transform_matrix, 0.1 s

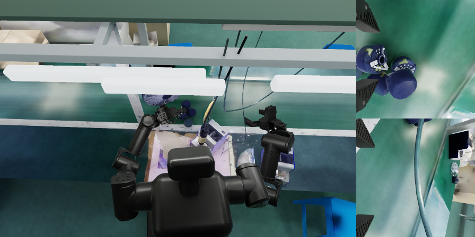R 488 -451 156, 77 29 -57, 37 -93 2, 108. L 586 -7 70, 45 -38 -81, 7 -89 45, 82. Camera -128 41 1204, 51 -3 -86, -8 -100 -1
right matrix: 0.520 0.368 0.771 0.488 0.228 -0.930 0.290 -0.451 0.823 0.025 -0.568 0.156; gripper: 0.108
left matrix: 0.892 0.070 0.446 0.586 0.260 -0.888 -0.379 -0.007 0.370 0.454 -0.811 0.070; gripper: 0.082

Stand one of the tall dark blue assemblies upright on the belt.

left matrix: 0.899 0.068 0.433 0.587 0.259 -0.879 -0.399 -0.013 0.354 0.471 -0.808 0.066
